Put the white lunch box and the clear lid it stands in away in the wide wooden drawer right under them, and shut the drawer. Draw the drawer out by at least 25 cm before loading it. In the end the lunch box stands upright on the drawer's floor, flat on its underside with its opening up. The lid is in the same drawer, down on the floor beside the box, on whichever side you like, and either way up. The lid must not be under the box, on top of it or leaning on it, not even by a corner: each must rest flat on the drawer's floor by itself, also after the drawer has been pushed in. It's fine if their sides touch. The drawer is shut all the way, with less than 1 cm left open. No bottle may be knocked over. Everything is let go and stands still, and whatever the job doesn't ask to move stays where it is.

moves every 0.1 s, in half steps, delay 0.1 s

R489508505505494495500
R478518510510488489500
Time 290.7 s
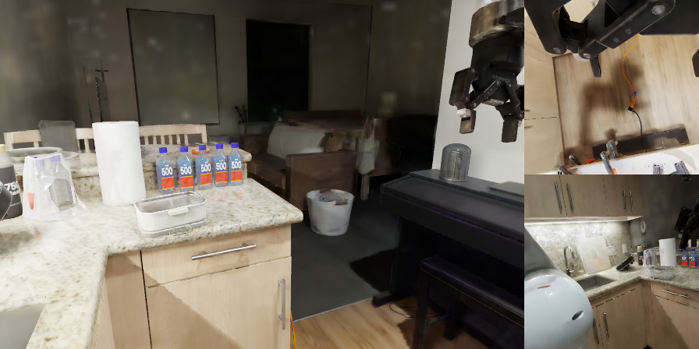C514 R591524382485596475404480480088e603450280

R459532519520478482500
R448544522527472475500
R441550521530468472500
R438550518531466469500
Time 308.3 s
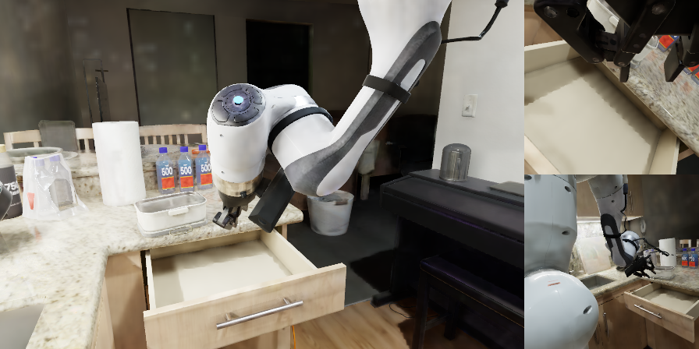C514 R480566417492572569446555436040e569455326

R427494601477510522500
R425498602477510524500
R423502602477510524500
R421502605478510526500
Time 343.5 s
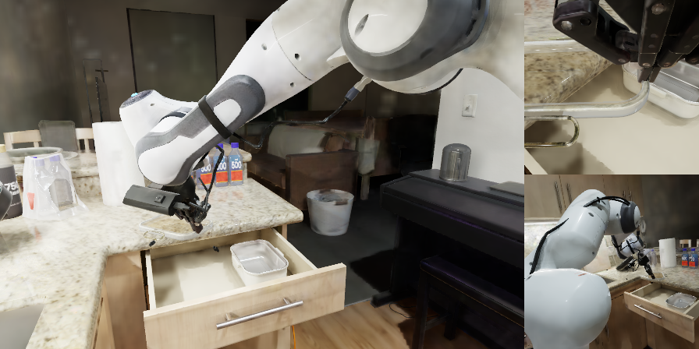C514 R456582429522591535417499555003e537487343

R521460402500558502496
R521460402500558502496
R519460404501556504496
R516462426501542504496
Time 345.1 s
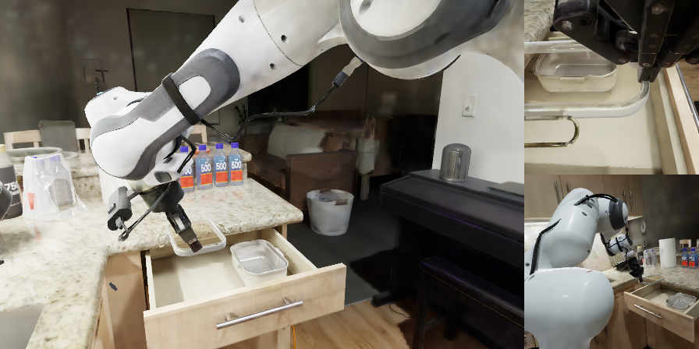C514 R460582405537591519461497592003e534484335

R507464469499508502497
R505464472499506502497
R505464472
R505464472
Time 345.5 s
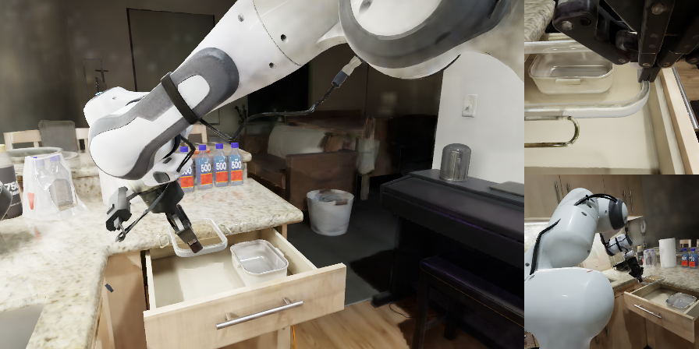C514 R460582404538591518462497593003e534483335

R504466474
R506474482
R503488489
R503500497
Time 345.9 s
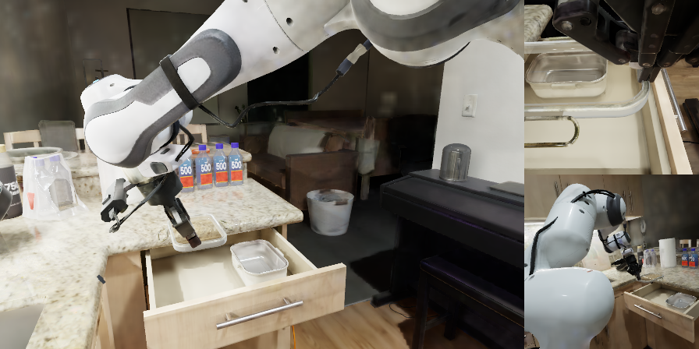C514 R461576401537591517464497593003e535480333

R500508502
R499510502
R495508505
R493504506
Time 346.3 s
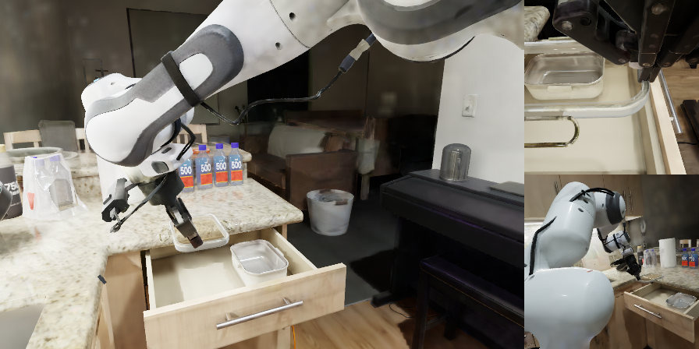C514 R462577400538591516464498593003e536480333

R491504506
R491504506
R492504508
R492504508
R492504508
R493502506
R495502505
R497500503
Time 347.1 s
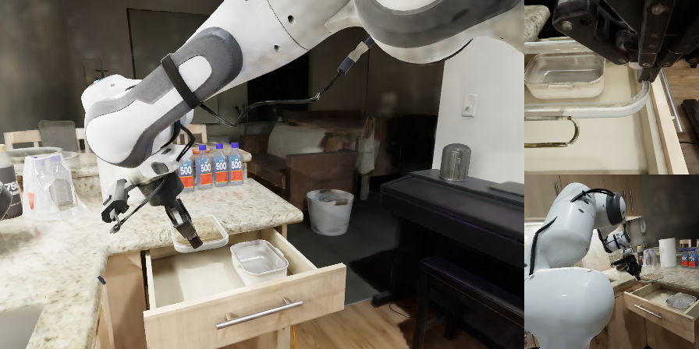C514 R461577401538591517464498593003e536480333

hold
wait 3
R500520500498498499497
R502540500493500498497
R502570500488500495497
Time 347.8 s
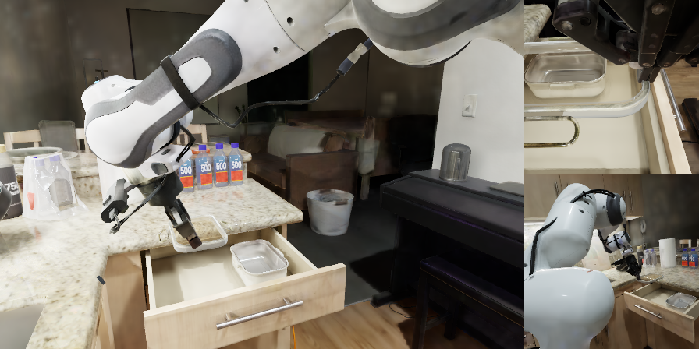C514 R461579401538591516464498593003e535482334

R502590500484498494497
R498580499484498496497
R494584501483498496497
R490584502481498497497
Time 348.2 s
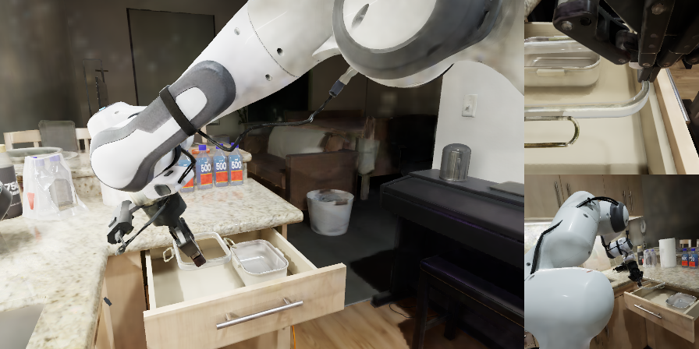C514 R462591401541591511465504594003e532488337

R490566502483498498497
R487566514489498499497
R484562525494498500497
R478562536498498500497
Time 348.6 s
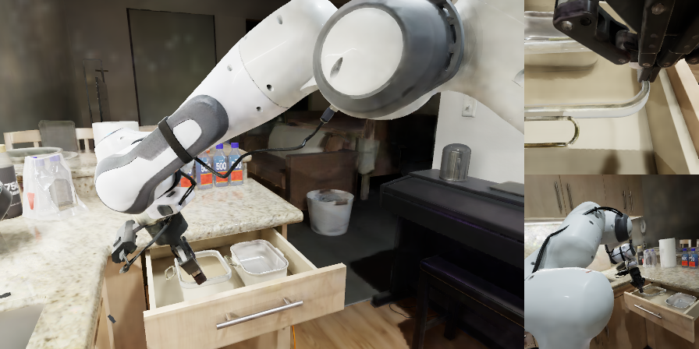C514 R461602404541591507465508593003e529498340

R474566546500496502497
R476564551
R478560551504496501497
R481550546504496501497
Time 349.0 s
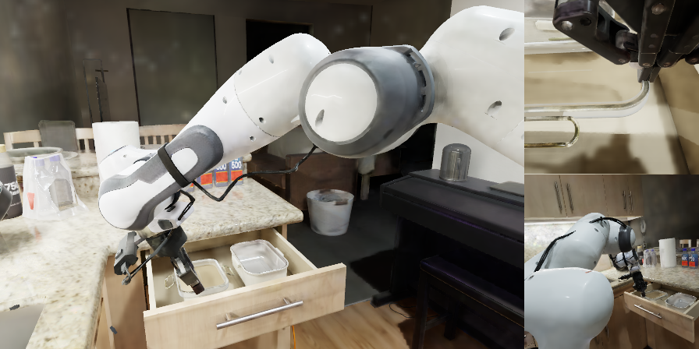C514 R459610408540591507466508594003e527506343

R485542537506494500497
R488536528508494500497
R491528521510494499497
R494522516510494499497
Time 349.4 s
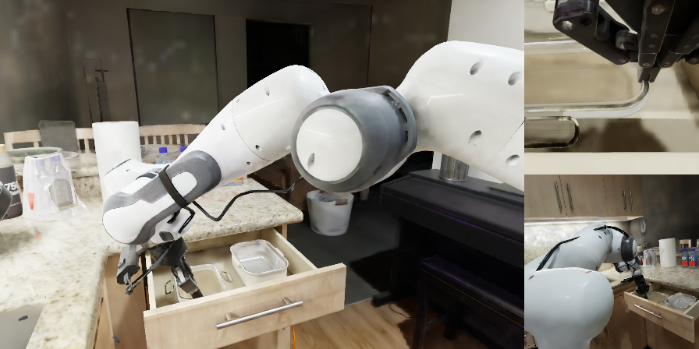C514 R457618413538592509466505594003e525515344

R497514511510496499497
R500514506510496499497
R503518503510498498497
R506520500510498498497
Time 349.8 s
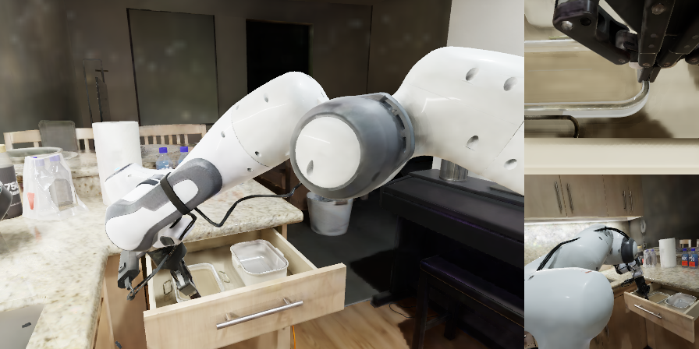C514 R455620415536592512464502593003e525516344

R508522498510498498496
R510518498509498496497
R511512495507498496496
R511508495505498495496
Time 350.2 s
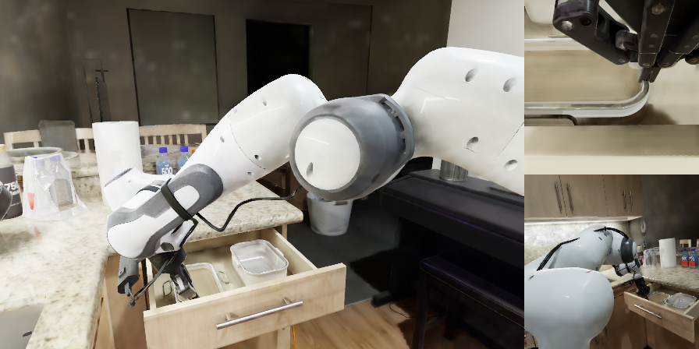C514 R455622415536592515464499593003e525517344

R511506495
R511504495
R511504495
R511504495
R509502494
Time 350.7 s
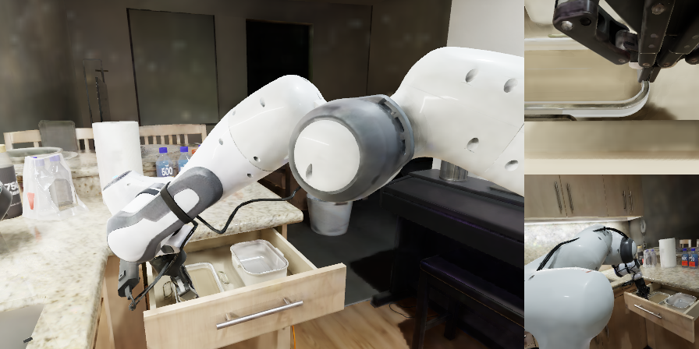C514 R455623415537591517463498593003e525516344

R507500494
R505498497
R505498497
R503498497
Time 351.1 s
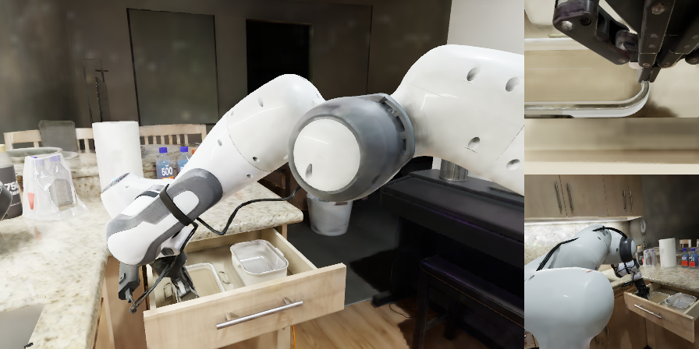C514 R456623415537591517463498593003e524516343

hold
hold
hold
hold
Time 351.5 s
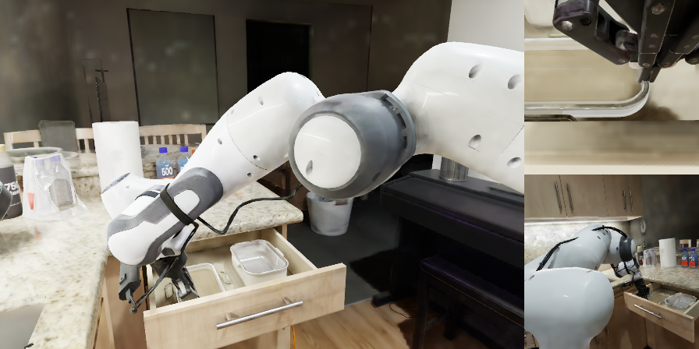C514 R456623414538591517463498593003e525515343

hold
R499498502500500502526
R499498502500500502526
R499498502500500502525
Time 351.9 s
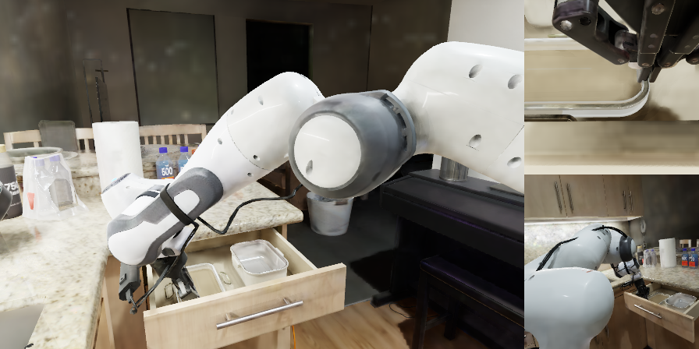C514 R456623414538591517463498593013e525515343

R499498502500500502516
R499498502500502500507
R499498502
R499498502
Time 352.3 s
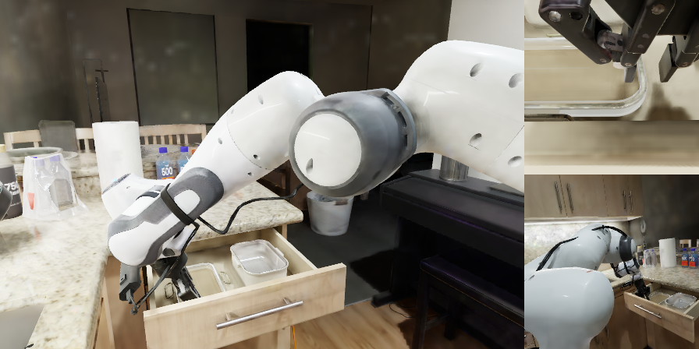C514 R456623414537591517464498593030e525515343

hold
hold
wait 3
R500480500
R501460498
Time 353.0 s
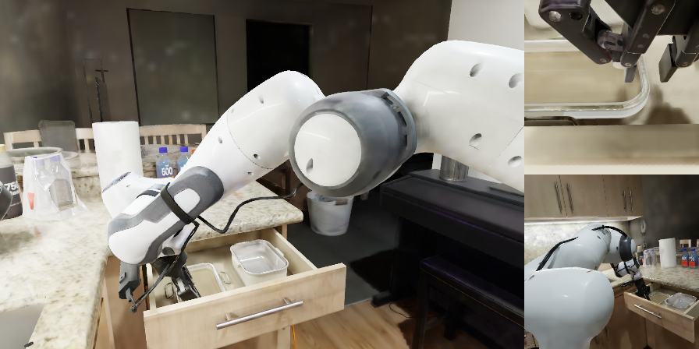C514 R456622415537591517464497593030e525514343

R503430495
R508404492
R525400485496482501500
R543406475492466500500
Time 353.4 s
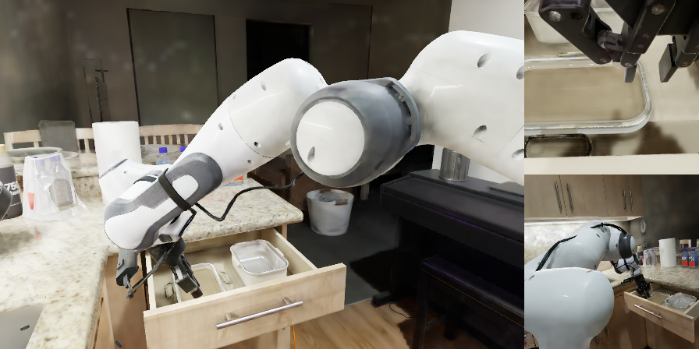C514 R455612416537591518464496593030e526508342

R563418465489452499500
R575428460490444501500
R581434455490440501500
R586436447490440501500
